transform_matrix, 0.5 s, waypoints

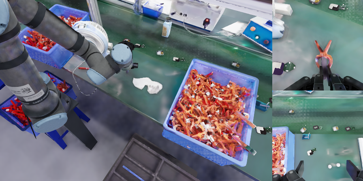R 373 -535 409, 46 0 -89, 2 -100 1, 88. L 390 287 64, 47 29 -83, 50 -86 -2, 12. Camera -88 -82 698, 48 30 -82, 54 -84 0
right matrix: 0.887 0.017 0.462 0.373 0.019 -1.000 0.002 -0.535 0.462 0.007 -0.887 0.409; gripper: 0.088
left matrix: 0.726 0.502 0.471 0.390 0.406 -0.865 0.295 0.287 0.555 -0.023 -0.831 0.064; gripper: 0.012

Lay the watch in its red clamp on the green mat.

left matrix: 0.728 0.501 0.468 0.389 0.405 -0.865 0.296 0.288 0.553 -0.025 -0.833 0.056; gripper: 0.000
